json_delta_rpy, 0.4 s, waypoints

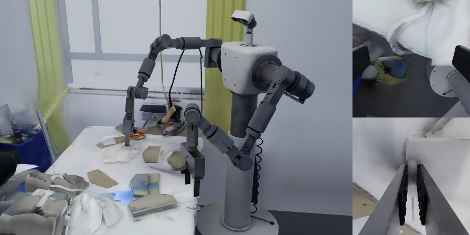R 613 -245 26, 11 -3 -99, 35 94 1, 8. L 479 422 87, -1 1 -100, -3 -100 -1, 94. Camera 978 1620 872, -32 -88 -34, -94 34 0

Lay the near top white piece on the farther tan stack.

{"right": {"position": {"x": -0.8, "y": 0.6, "z": 19.0}, "rotation": {"roll": 0.0, "pitch": 0.0, "yaw": -0.1}, "grip": 0.00}, "left": {"position": {"x": -1.6, "y": 0.0, "z": -1.6}, "rotation": {"roll": 0.0, "pitch": 0.1, "yaw": 0.0}}}
